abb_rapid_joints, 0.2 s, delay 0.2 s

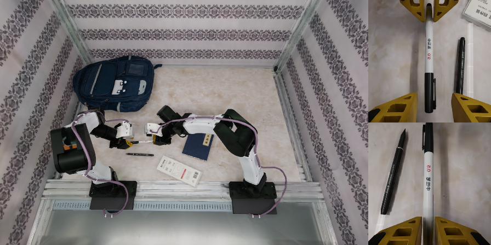R joints 55 118 74 -13 -26 -32, 222 135 51, -6 66 -75, 100 9 0, 9. L joints 14 86 43 -57 41 103, 208 245 70, 3 -66 -75, -100 -8 3, 29. Camera -193 -9 954, 49 1 -87, 1 -100 0
T_ROB_R: MoveAbsJ [55.1,117.9,74.3,-12.6,-25.7,-32.2], vmax, fine, tool0;
T_ROB_R: g_MoveTo 9.2;
T_ROB_L: MoveAbsJ [13.8,86.1,43.1,-56.9,41.2,103.5], vmax, fine, tool0;
T_ROB_L: g_MoveTo 28.8;

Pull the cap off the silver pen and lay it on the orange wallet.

T_ROB_R: MoveAbsJ [55.1,117.9,74.0,-12.7,-25.4,-32.2], vmax, fine, tool0;
T_ROB_R: g_MoveTo 0.0;
T_ROB_L: MoveAbsJ [10.8,85.9,36.8,-45.1,42.5,97.1], vmax, fine, tool0;
T_ROB_L: g_MoveTo 29.0;
